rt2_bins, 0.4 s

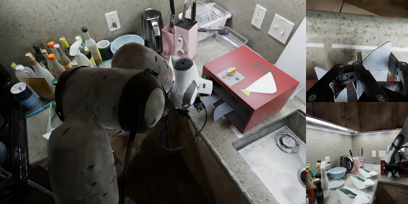R 581 -258 53, 16 -20 -97, 84 55 2, 44. Camera -11 -174 862, 60 13 -79, 8 -99 -10

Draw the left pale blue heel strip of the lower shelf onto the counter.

0 117 145 188 128 128 128 243
